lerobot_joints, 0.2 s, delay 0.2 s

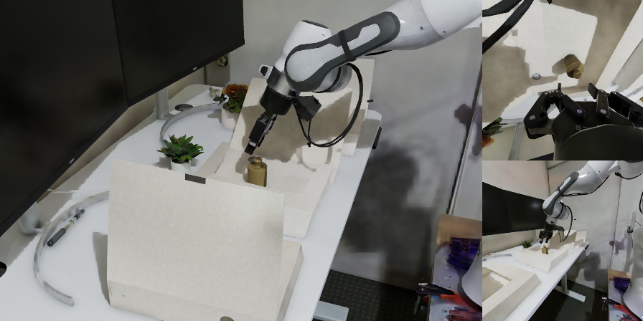R joints 4 3 -10 -124 25 145 -24, 625 -34 105, 35 20 -91, -6 98 19, 69. Camera 242 1088 745, 30 -81 -50, -94 -35 1
{"j1.pos": 3.5, "j2.pos": 2.7, "j3.pos": -9.8, "j4.pos": -124.0, "j5.pos": 24.7, "j6.pos": 144.9, "j7.pos": -24.2, "grip.pos": 78}

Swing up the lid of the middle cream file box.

{"j1.pos": -4.5, "j2.pos": 4.3, "j3.pos": -13.8, "j4.pos": -112.1, "j5.pos": 35.2, "j6.pos": 125.6, "j7.pos": -32.2, "grip.pos": 69}
